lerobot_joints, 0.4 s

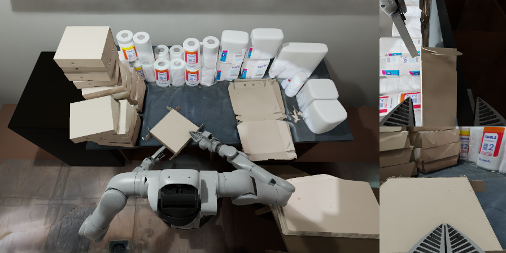R joints -94 -59 -37 -112 36 0 7, 452 -43 76, 60 69 -41, 75 -66 0, 0. L joints 126 32 3 -93 84 -25 34, 338 142 31, 76 -62 -20, -15 13 -98, 83. Camera -173 -32 1370, 46 0 -89, 0 -100 0
{"right_j1.pos": -93.7, "right_j2.pos": -59.4, "right_j3.pos": -37.0, "right_j4.pos": -112.1, "right_j5.pos": 36.2, "right_j6.pos": 0.1, "right_j7.pos": 7.0, "right_grip.pos": 0, "left_j1.pos": 126.3, "left_j2.pos": 32.3, "left_j3.pos": 2.6, "left_j4.pos": -93.5, "left_j5.pos": 84.2, "left_j6.pos": -24.8, "left_j7.pos": 34.0, "left_grip.pos": 69}

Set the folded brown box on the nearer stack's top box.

{"right_j1.pos": -97.4, "right_j2.pos": -71.1, "right_j3.pos": -29.4, "right_j4.pos": -118.6, "right_j5.pos": 45.8, "right_j6.pos": -0.6, "right_j7.pos": 8.2, "right_grip.pos": 0, "left_j1.pos": 123.5, "left_j2.pos": 30.3, "left_j3.pos": 4.4, "left_j4.pos": -93.8, "left_j5.pos": 84.5, "left_j6.pos": -23.9, "left_j7.pos": 31.1, "left_grip.pos": 66}
